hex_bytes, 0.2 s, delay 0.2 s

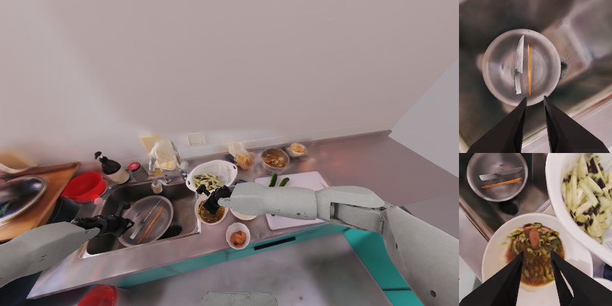R -106 707 345, -42 87 24, 52 1 86, 46. L -510 753 265, 13 91 40, 95 0 -31, 29. Base. Camera 998, 0 69 72, 100 0 0

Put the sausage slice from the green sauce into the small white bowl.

7F48268508017E47FE7BD800800800800800800ABF800800800
